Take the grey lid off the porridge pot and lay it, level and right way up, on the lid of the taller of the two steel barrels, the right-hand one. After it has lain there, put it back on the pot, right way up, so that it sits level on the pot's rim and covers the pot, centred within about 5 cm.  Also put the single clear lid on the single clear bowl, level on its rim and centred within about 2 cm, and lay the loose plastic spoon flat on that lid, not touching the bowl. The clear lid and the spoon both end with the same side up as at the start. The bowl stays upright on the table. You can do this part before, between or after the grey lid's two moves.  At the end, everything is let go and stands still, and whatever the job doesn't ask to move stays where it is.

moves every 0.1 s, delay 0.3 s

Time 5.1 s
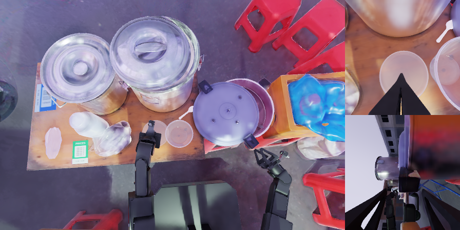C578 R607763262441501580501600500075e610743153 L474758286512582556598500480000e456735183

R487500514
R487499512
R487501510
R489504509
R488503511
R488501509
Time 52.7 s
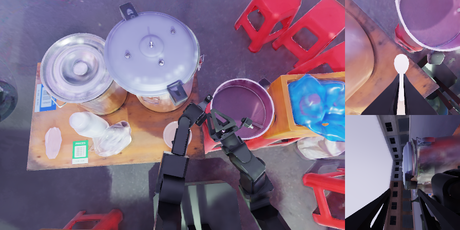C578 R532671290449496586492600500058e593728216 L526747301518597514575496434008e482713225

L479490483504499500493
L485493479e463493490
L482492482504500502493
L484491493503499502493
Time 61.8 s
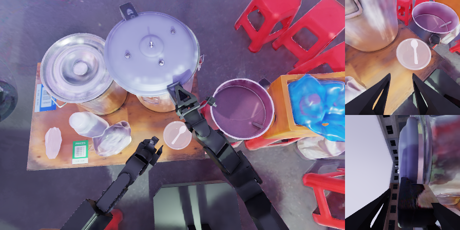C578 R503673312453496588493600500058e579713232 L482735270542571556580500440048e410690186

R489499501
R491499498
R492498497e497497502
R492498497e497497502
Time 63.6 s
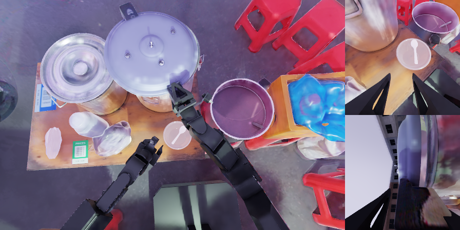C578 R500673314452496588492600500043e578711234 L482735270542571556580500440048e410690186

R500496499501500500472
R500496499501500500472
R500496499
R500496499
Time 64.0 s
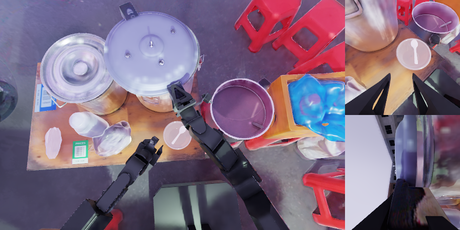C578 R500674314452498588493600499029e578711233 L482735270542571556580500440048e410690186

R500496499
R500497499
R500497499
R500497499
R500497499
R500497499
R500497500
R500497500
R500496500
R500495500502500501490
R500493500504500502490
R501491500505500502490
R501491500505500502490
R502488501506500503490
R503489501506500503490
R504487501507501503490
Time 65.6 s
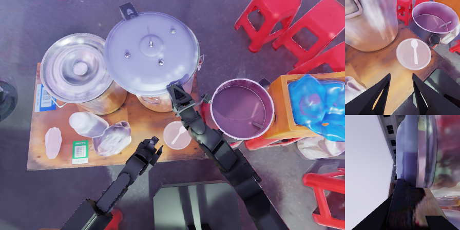C578 R499672314452493588491600503028e578711233 L482735270542571556580500440048e410690186

R504481500509501504490e509494506
R505477500510500504490e510493507
R505472499510499505490
R506468499511501506490
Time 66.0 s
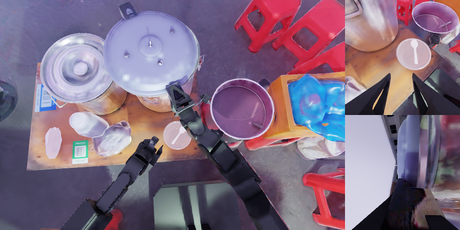C578 R498674314453488587490599508029e579712233 L482735270542571556580500440048e410690186

R505466497513501506490
R504466495513500506490e506492507
R504470495512500506490e508491508
R506471497512500505490
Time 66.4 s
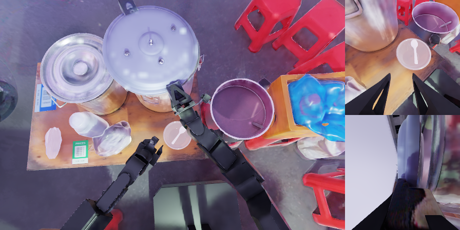C578 R499671314454479586486598517029e581712233 L482735270542571556580500440048e410690186

R507468498512500506490
R508465498513501507490
R507464496513501507490
R506466495513500506490e505487510
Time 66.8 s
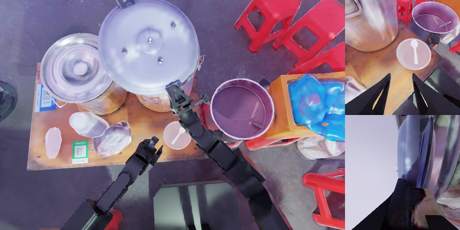C578 R499669313454470584483595525029e582711234 L482735270542571556580500440048e410690186

R504467494513500506490e506486511
R505466494513500506490
R507466495513500507490
R508466495514501507490
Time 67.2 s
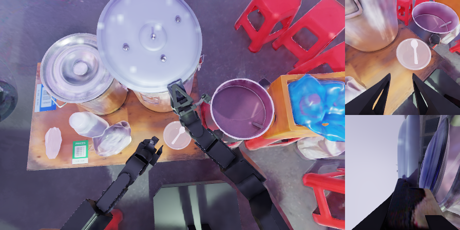C578 R499664312457456579478590538029e582710234 L482735270542571556580500440048e410690186

R506466494513501507490
R504466492513501507490e498484511
R502466491513500507490e498482512
R501467492512499506490
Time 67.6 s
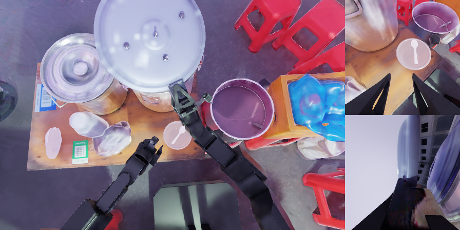C578 R502660311461444573474583549029e583708236 L482735270542571556580500440048e410690186

R504472494510500505490
R504477497507501504490
R502480497505500503490e500488508
R501478495505499503490e500488508
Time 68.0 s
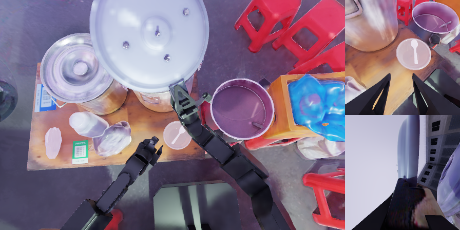C578 R502655309465434566469575559029e582706238 L482735270542571556580500440048e410690186

R502475494505498503490
R505475496505499503490
R507477497504500504490
R507479497504500504490
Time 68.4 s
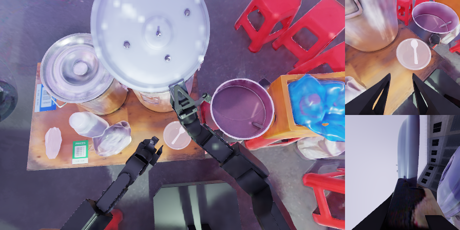C578 R501656309465433566470575559029e582704239 L482735270542571556580500440048e410690186

R505486498502500503490
R502495500
R500502501
R500504502
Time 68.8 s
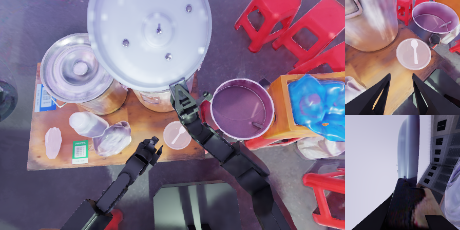C578 R502649308467429563467571562029e582703240 L482735270542571556580500440048e410690186

R500503502
R500503502
R505505500
R510506497500501500490
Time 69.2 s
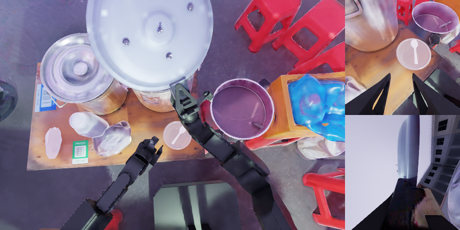C578 R502649308467430563467571562029e582703240 L482735270542571556580500440048e410690186

R518509493501502500490
R523511491501503500490
R528514487501504499490
R530514484502503500490
R520508486
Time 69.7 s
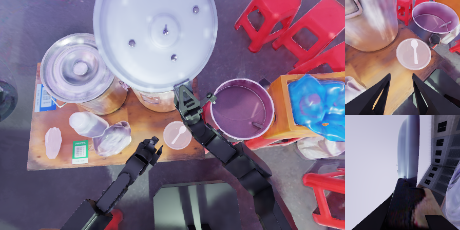C578 R508652307469429564468571563029e587706238 L482735270542571556580500440048e410690186

R520506486502502500490
R525506484502504500490
R528509482503503500490
R531512487502504500490
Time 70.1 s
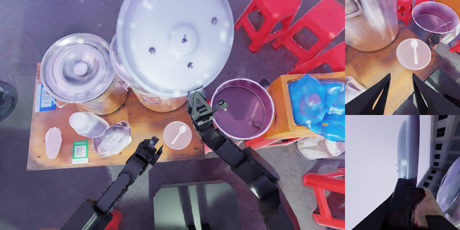C578 R518657303472430566471571564029e596712233 L482735270542571556580500440048e410690186

R533514488501505500490
R533515485502504500490
R533515484502504500490
R532514484502504500490e521516476
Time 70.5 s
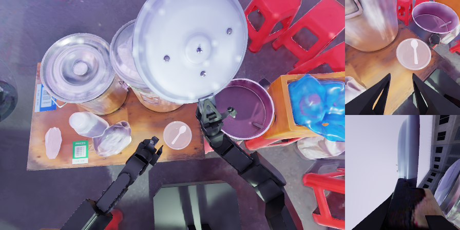C578 R529662298476429566474570567029e605716227 L482735270542571556580500440048e410690186

R532514484502505500490e520516474
R521509489501503501490
R520509490501503500490
R526512488502504499490
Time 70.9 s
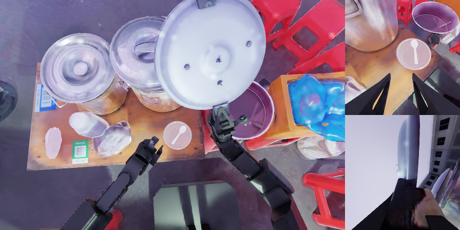C578 R542669293480427566478569569029e613721220 L482735270542571556580500440048e410690186

R531516484502504499490
R534520487500506499490
R532522488500506499490
R525518488501504499490
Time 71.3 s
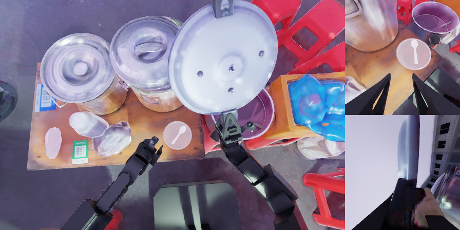C578 R551673288483426565480567571029e619724213 L482735270542571556580500440048e410690186

R524518488501505498490e512509475
R526520487501505498490e511509473
R523518490499505499490
R522522492498506498490
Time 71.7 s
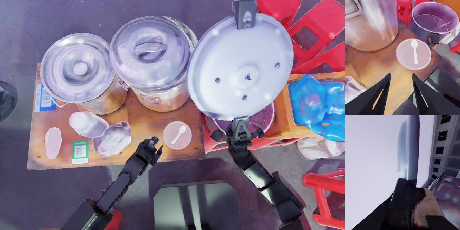C578 R562681284488426566485567573029e626726204 L482735270542571556580500440048e410690186

R524523489500506498490
R521521490500505498490
R522527494497506496490
R524532493497507496490
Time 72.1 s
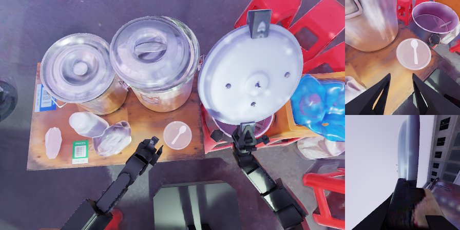C578 R570688279494425566488566574029e629729196 L482735270542571556580500440048e410690186

R523529491498506497490
R523530493497506497490
R523532493497506497490
R520528493497505497490e503504480
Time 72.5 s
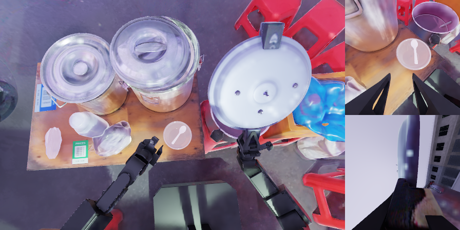C578 R578697276498427568494568573029e631730189 L482735270542571556580500440048e410690186

R518532495496505496490e501505480
R518535493496506497490
R511526495497504498490
R507528498495503499490
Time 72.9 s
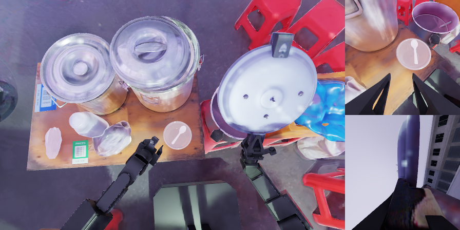C578 R586706274502428570500570572029e632732183 L482735270542571556580500440048e410690186

R506528498496502499490
R504532499494501499490
R503535501492501498490
R502534502490501499490
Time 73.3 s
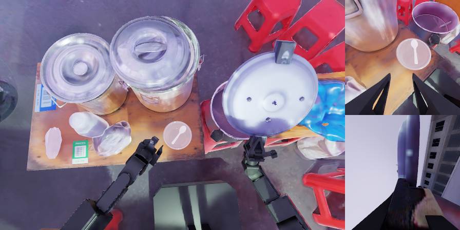C578 R590715273505431572502572569029e632733180 L482735270542571556580500440048e410690186

R498532502489500500490
R496530502488499499490
R495529502487499499490
R495526499488499499490e500502490
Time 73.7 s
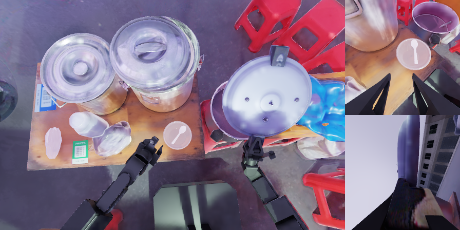C578 R593726275507439579504579561029e631733179 L482735270542571556580500440048e410690186

R496522498489498500490e500502489
R498517497490499501490
R498512497491500501490
R497509496492499501490
